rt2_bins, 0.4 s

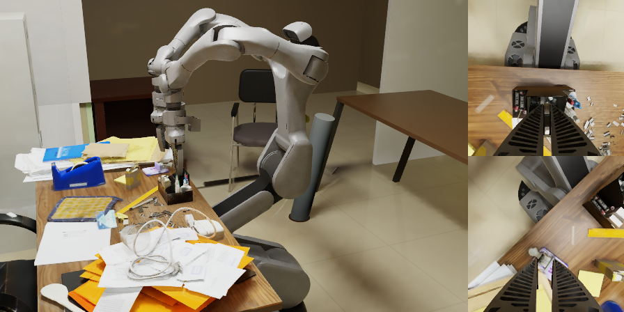R 186 -271 117, 0 -1 -100, 67 74 -1, 26. L 181 -28 98, -1 11 -99, -7 99 11, 10. Base. Camera 559 1747 818, -30 -89 -34, -95 32 0

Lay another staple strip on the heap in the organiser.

0 128 128 128 128 128 128 196 127 131 101 128 128 126 237 128 128 128
